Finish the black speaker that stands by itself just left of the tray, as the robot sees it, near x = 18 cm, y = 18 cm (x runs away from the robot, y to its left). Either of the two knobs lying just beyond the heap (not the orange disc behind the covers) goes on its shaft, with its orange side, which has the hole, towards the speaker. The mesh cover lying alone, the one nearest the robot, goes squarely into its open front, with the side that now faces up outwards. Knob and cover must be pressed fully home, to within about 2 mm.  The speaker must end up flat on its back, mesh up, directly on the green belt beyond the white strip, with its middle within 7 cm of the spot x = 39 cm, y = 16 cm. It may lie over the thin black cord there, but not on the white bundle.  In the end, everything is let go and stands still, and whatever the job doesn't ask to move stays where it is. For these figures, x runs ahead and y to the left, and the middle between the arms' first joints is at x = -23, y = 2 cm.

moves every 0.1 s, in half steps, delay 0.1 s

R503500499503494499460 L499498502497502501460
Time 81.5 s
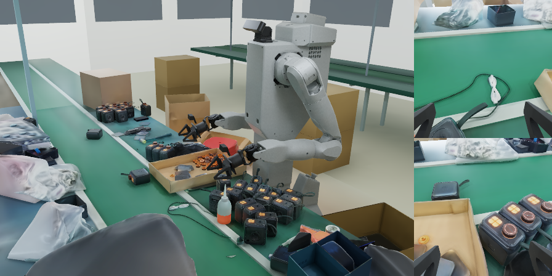C520 R465688754412536470467498594089e617679803 L506689638411535470468498595090e654680696

R502502501505490498460 L501496503495504502460
R505502498510480497465 L501494504492508505467
R508502496513472494485 L501494509488512509488
R510502497517466493500 L503494514486516510500
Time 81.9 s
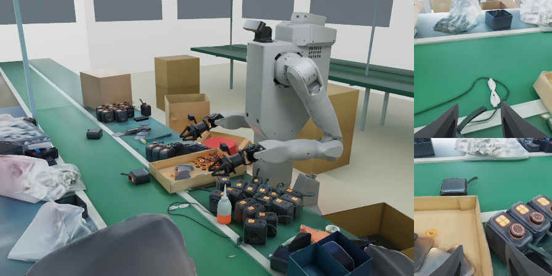C520 R467688752416538461457497590041e614679809 L506687638409531472471500596042e656679694

R508502501517464495500 L503494516481518510500
R508500501517464495500 L503492516481518512500
R506500500518464496500 L503492516481518512500
R505500498518464496500 L503492516481518510500
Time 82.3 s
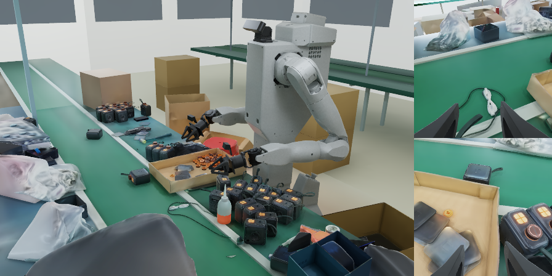C520 R470689750431547445435492576039e606676826 L506685641404519480481510598042e661677687

R503500497517464495500 L503492516481520510500
R504500499517464493500 L503492516481520512500
R505504498519464494500 L503492516481518512500
R505502498518464496500 L502494518481518512500
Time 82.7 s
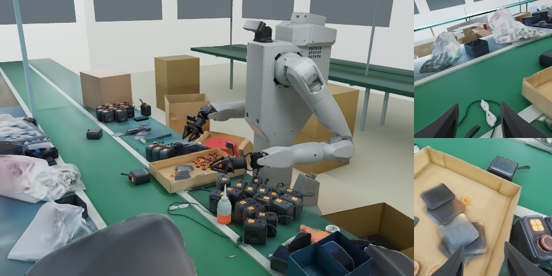C520 R473689748449556435417488555039e592671842 L506683644401509490492522597042e664676680

R503502497517464495500 L502492518481520512500
R503502499517464495500 L503492516481520512500
R501500498517464495500 L501492515481518512500
R500498500517464495500 L500496517481518512500
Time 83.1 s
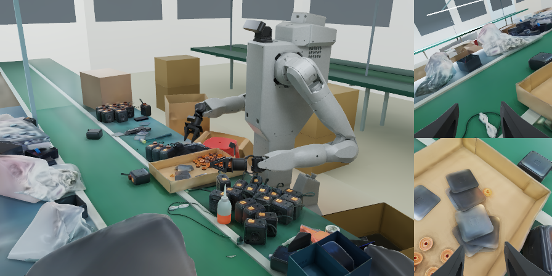C520 R477691746470565430405489530039e576664853 L506681647400499503502534594042e666674673

R498496499516466497500 L500498519481520512500
R496496499516466497500 L499496515481520512500
R496498499516464497500 L499496515481518512500
R494496500517464500500 L501496515481518512500
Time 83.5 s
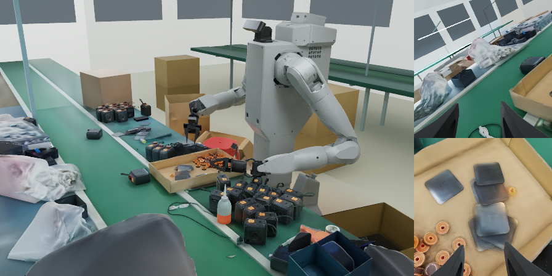C520 R481692744493572431400494503039e560657859 L506681651402491516510547588042e665674666

R489494502517466500500 L500498517481520512500
R492492499515466499500 L501498515481520512500
R492494499515466499500 L499496515481518512500
R491496497513464505500 L498496516480518514500
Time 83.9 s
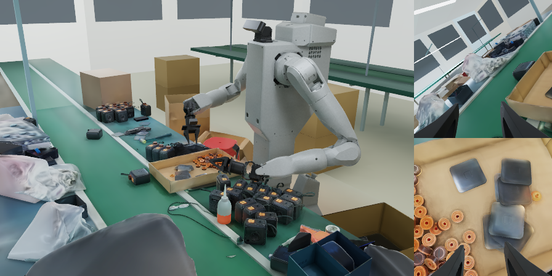C520 R483693742513579440403499477039e545651859 L507680654406485530516559579042e663673660

R491496497512464509500 L500496517480518514500
R491498497510466514500 L499496515481518512500
R492500497508466518500 L499496515481520512500e483494453
R497504497507466517500 L499496515481520512500e480494450
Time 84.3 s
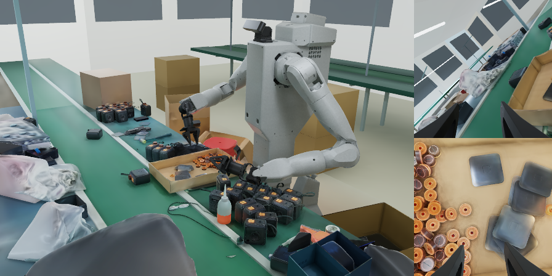C520 R485694740524584451412497452039e535650856 L507680658412481544520570569042e660674655

R498504495507466517500 L500496513480518514500
R496504494507466517500 L500496513480518514500
R498504493507466517500 L500496513483518513500e478490450
R499504491507466517500 L500496513483518513500e479484439
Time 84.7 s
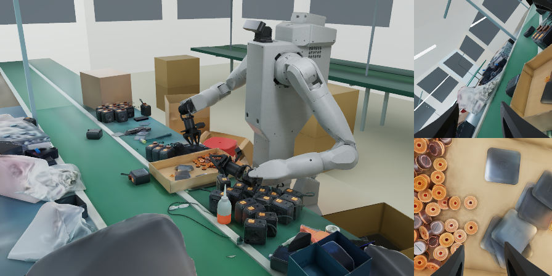C520 R487696740526589462428491431039e529649853 L507679661420480557520580556042e656673648

R502504490507464517500 L502498513478520513500
R502502490507464517500 L499496508478518513500
R502502490505466517500 L498492512482518515500e473484446
R504502489505466517500e471488487 L499494515482518515500e473462410
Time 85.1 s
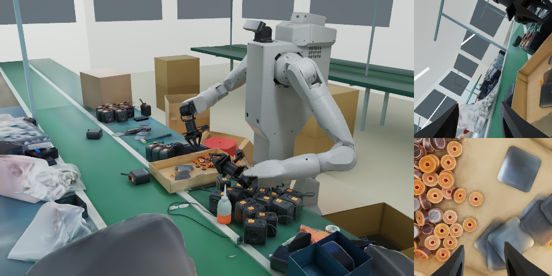C520 R489698738524593473449488415039e525650849 L507679665430481569519588543042e652671638

R503504491507464517500e466486488 L503502514476520513500
R498500493507464517500 L501498504474520512500
R494498494506466519500 L497490503478518513500e458448404
R498502489507466517500 L497492508478520513500e455448412
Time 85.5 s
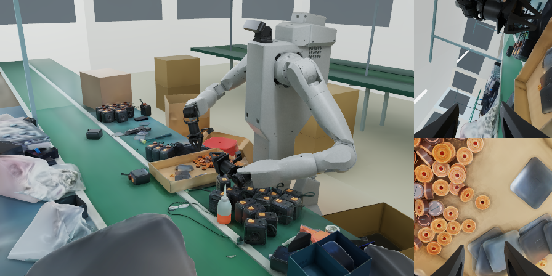C520 R491700737520597483474489404039e520649847 L507679669442484580515594530042e646665624

R509504486505464515500e471490485 L500498506476520515500
R507506486505464515500e469484487 L495494502478518515500
R497498490504464518500 L495492507482516515500e457464448
R491496490506466519500 L497494514481516512500e459466453
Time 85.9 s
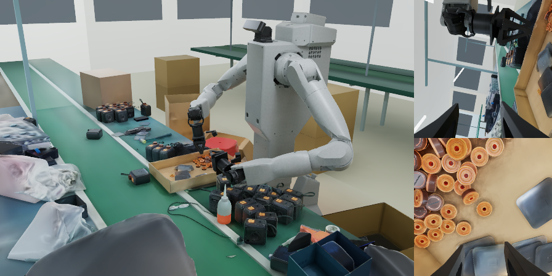C520 R495703735514599492501492400039e516648843 L508679672454490588508599515042e638658611

R500502489507464517500 L497496509479516512500
R509512486505466515500e478490486 L488494515485512512500
R506514489504470512500e476486489 L487498529490510509500e462488482
R494514494503480510500 L490504533496506505500e466484477
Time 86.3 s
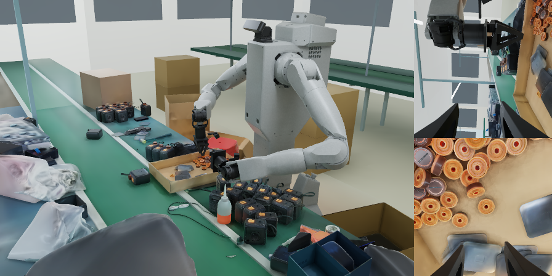C520 R497705733505600499526498404039e513648840 L507679675463498593502600503042e631654606

R482514496499492508500 L493506521495504502500
R492520497 L485494501
R497522503501498503500e491492501 L489498502e480478478
R501520504e489488500 L495500507e479470471
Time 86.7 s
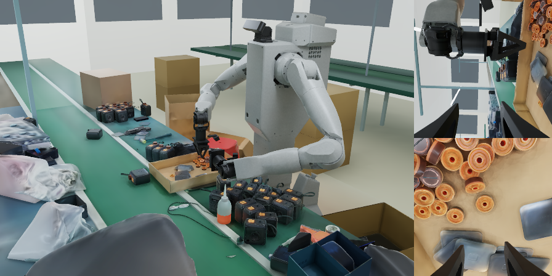C520 R495708732501600499533499406039e511647839 L506680681466499594501600502042e627653604

R495512502 L497500503
R481506500 L489492494
R485510501 L492496504e483482483
R490512503 L495500507e480476480
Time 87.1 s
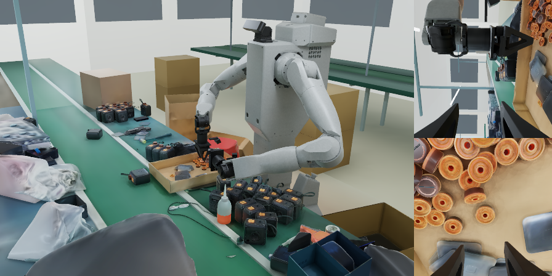C520 R496712732501600501535500406039e511647839 L506681682466499594501600501042e624649600

R495506502 L496496501
R495502502e493492502 L489488490
R497502503e493492502 L496494494
R492500504
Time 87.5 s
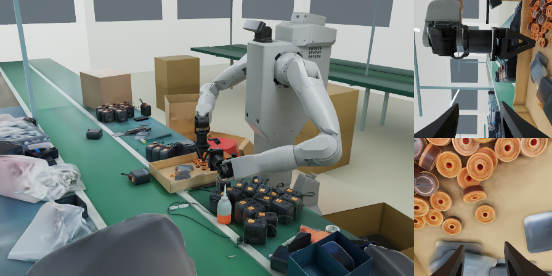C520 R496713732501600500535500406039e511647839 L506681683467500594501600501042e622647598

R490498503
R491498501
R493498502
R495498502
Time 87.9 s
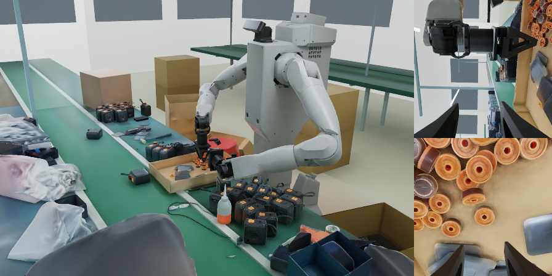C520 R496713732501600500535500406039e510646838 L505681683466500594501600501042e621647598

hold
hold
hold
hold
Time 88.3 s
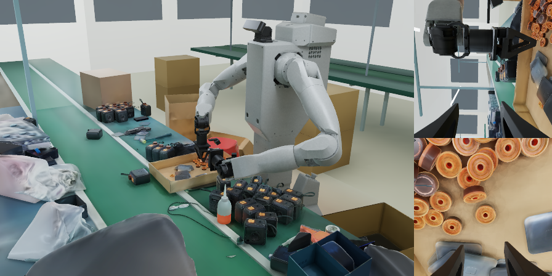C520 R496713732500600500534500406039e510646839 L505681683466500594501600501042e621647598

hold
R509506499
R515514499
R519524500
R521528501
R521530501
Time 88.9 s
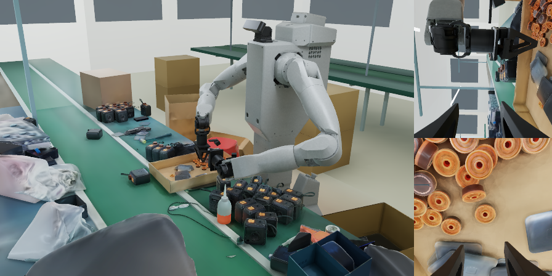C520 R496714732499600499533500406040e511647839 L505681683466500594501600501042e621647598

R519526500
R515518499
R511518498
R509520499
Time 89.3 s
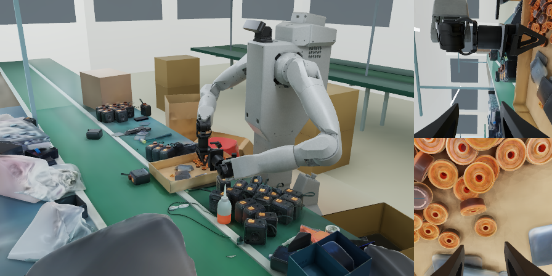C520 R498718732499600500533500406040e512648839 L505681683466500594501600501042e621647598

R509522499
R511518498
R511510498e497500497
R510506497e494498498
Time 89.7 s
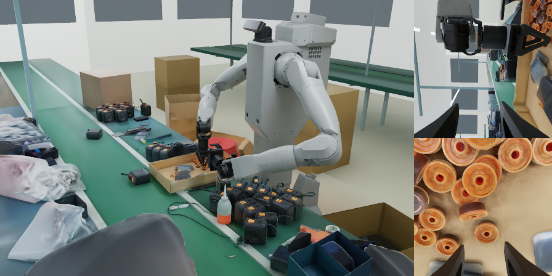C520 R498721733499600500533500406040e512648839 L505681683466500594501600501042e621647598

R505502498
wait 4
R501506498
R499514496
R498520495
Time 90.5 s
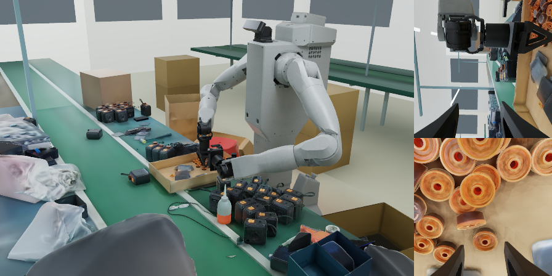C520 R499722732500600500534500406040e512648838 L505681683466500594501600501042e621647598

R499524497
R503520499
R506516500
R508512501501498498480
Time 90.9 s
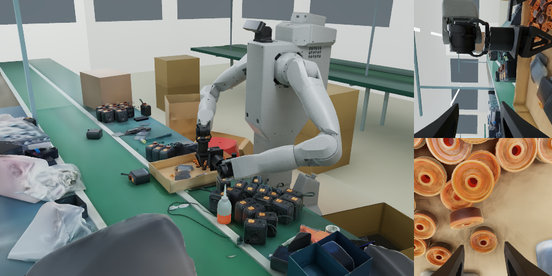C520 R497725731499600500533500406040e512649837 L505681683466500594501600501042e621647598

R506508502501498498480
R506506502500498500489
R506504502500498500495
R508504503501498498495
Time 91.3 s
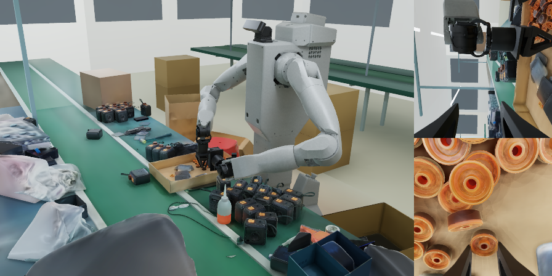C520 R497725731499600500533500406025e512650837 L505681683466500594501600501042e621647598

R507506505501498498494
R506488502501500498504
R506470502
R503448497498504495500
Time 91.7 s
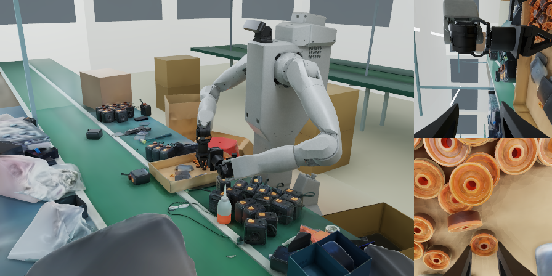C520 R498725731500600500534500406025e512649837 L505681683466500594501600501042e621647598

R498432493495506492500
R488438485492514487500
R487452478488520481500
R494468476488524474500
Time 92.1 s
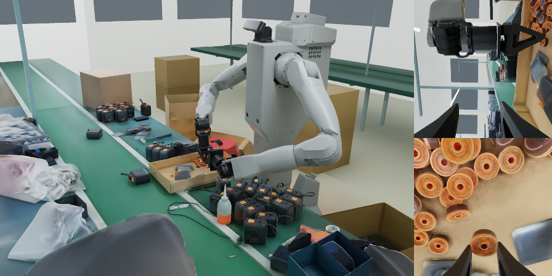C520 R501714729510599495528492404025e510647838 L505681683466500594501600501042e621647598

R495476477487524472500
R493478478486524474500
R494478476487524472500
R499480478489524471500
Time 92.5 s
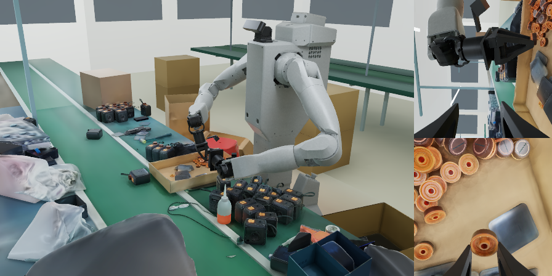C520 R501708723529594482510479403025e510647838 L505681683466500594501600501042e621647598

R497480478489526473500
R498478476487524472500
R500478477487524472500
R500480477487524472500
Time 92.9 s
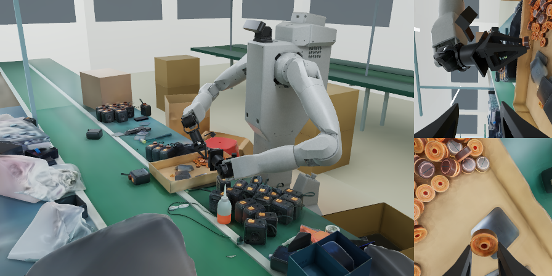C520 R501704718543584468488470405025e511647838 L505681683466500594501600501042e621647598

R501480475487524470500
R500480477487524470500
R498480476487524472500
R501478475487524472500
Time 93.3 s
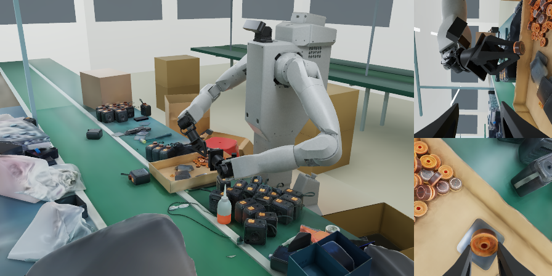C520 R502699713553570453466467412025e513649839 L505681683466500594501600501042e621647598

R501480475487524470500
R501480473487524470500e526524499
R501478473487524470500e528526499
R506480472486524469500
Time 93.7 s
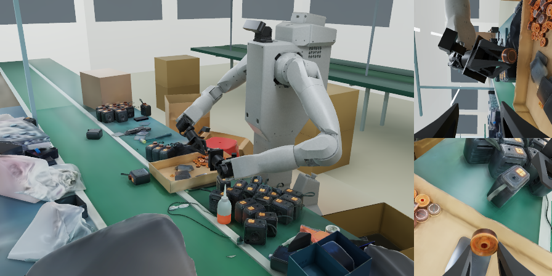C520 R501694708557553437445468423025e517652839 L505681683466500594501600501042e621647598

R505480474486522469500
R504482476487522470500
R499478472487524470500
R499476472486524469500
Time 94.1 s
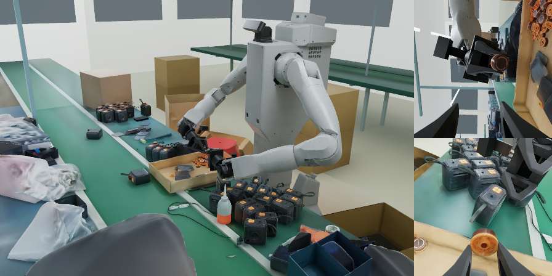C520 R502689702555534424427475436025e522656839 L505681683466500594501600501042e621647598

R501480473486522469500
R502482475487522470500
R503480474487524470500
R502478475487522472500
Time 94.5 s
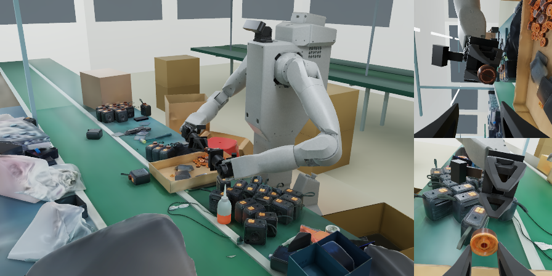C520 R502685697546515413413487452025e527660839 L505681683466500594501600501042e621647598

R504478476486520474500
R505484481490514480500
R505488487495510485500
R500492494498506495500
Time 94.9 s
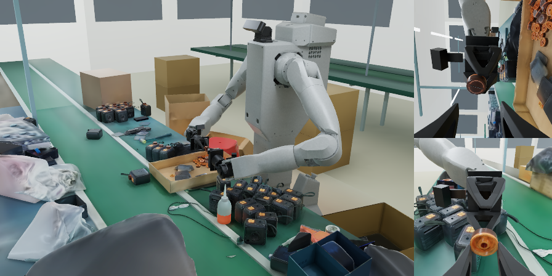C520 R502682692536502407407499464025e533664838 L505681683466500594501600501042e621647598

R496492499
R496494501
R496494501
R496494499
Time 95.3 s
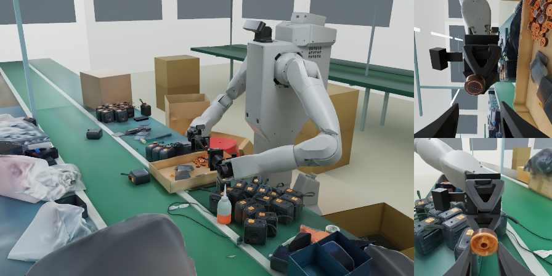C520 R503681692534500406406500466025e534664838 L505681683466500594501600501042e621647598

R498496499
hold
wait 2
L498496506
L496490511
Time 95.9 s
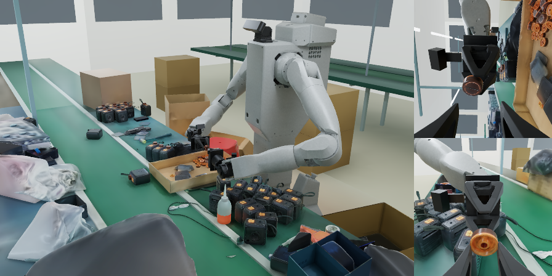C520 R502680692534500406406500466025e534664838 L505681683466500594501600501042e621647598

L491488518
L493488521e479486488
L493492519e478484486
L493490514
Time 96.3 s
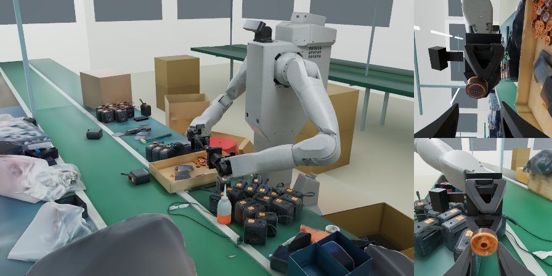C520 R502680692534500406406500466025e534664838 L504680686466500594501600501042e620647598

L489488502
L495496509
L497502514e484490492
L495502513e482488491
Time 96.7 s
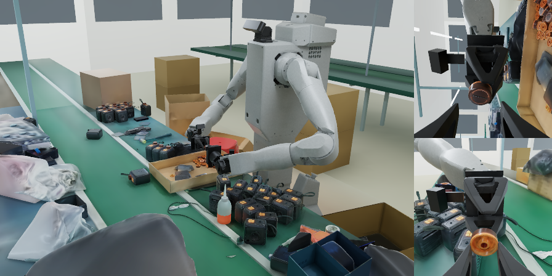C520 R502680692534500406406500466025e534664838 L503679687466500594501600500042e617645597

L495496507
L491488497
hold
hold
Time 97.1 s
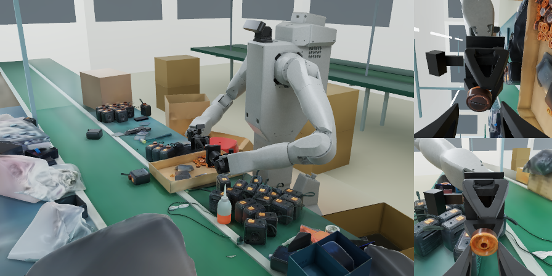C520 R502680692534500406406500466025e534664838 L502679689466500594501600500042e615645596

hold
L500500506
L498500512
L498498512
L496498511
L495498513e485492495
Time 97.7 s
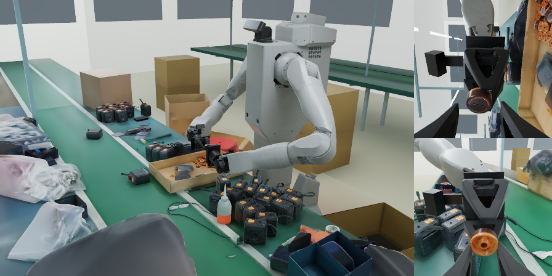C520 R502680692534500406406500466025e534664838 L502679690466500594501600500042e615645596

L497498509500500500474e486492493
L497496503499500502474
L493494495499500502487
L496498499499500502492
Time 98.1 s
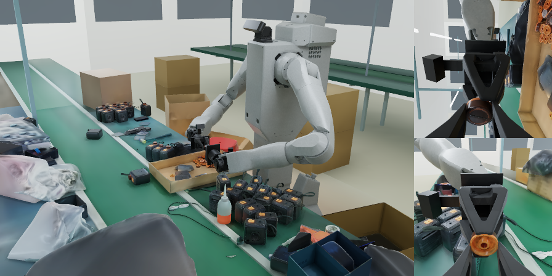C520 R502680692534500406406499466025e534664838 L502678693467500594501600500025e613644596

L498498499502500501492
L498498499502500501492
L499498497
hold
hold
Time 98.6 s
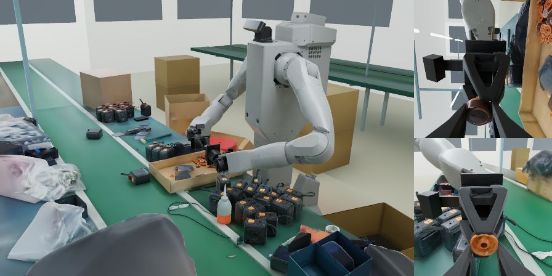C520 R502680692534500406406499466025e534664838 L502678693467500594501600500025e613644596

hold
R500500500500500500540
R500500500500500500540
R500500500500500500540
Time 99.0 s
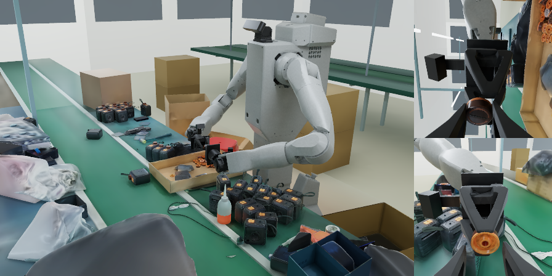C520 R502680692534500406406499466046e534664838 L502678692467499594500600501025e613644596

R500500500500500500534 L503504503
R500500500500500500522 L501504503
R500500500500500500510
hold
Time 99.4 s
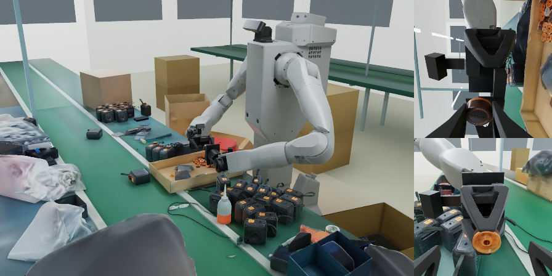C520 R502680692534500406406499466088e534664838 L501678692467499594500600501025e613644596

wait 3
R496500511 L503500492
R492500523 L505498487
R486502540501496503500 L510498478494500498490
R481504553502494507500 L515500469491500497490
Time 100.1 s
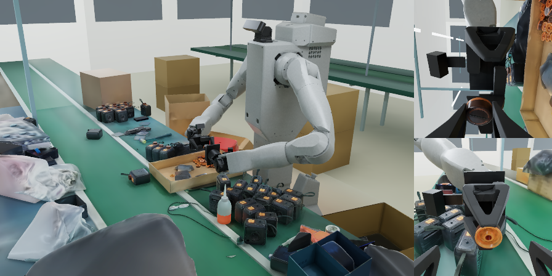C520 R502680694535500406406500465089e534663839 L502678691466500594500600500025e613643595

R479506546505486517500 L519500471481500493490
R483508534508482524500 L517498476474502491490e508446467
R483504524508478531500 L515494482467502490490e503442467
R487500519507476532500 L510490478462502493490
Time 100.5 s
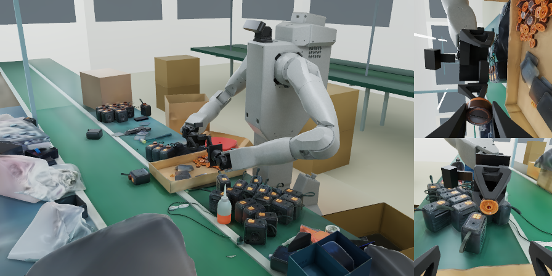C520 R500682702544509411411491455089e530659843 L506680686468517593507599485025e616636590

R489506519509476533500 L509490480464502493490
R487506519509476533500 L512494483467502490490
R486504521508476531500 L514496486465502490490
R487504519508476531500 L513492488465502492490
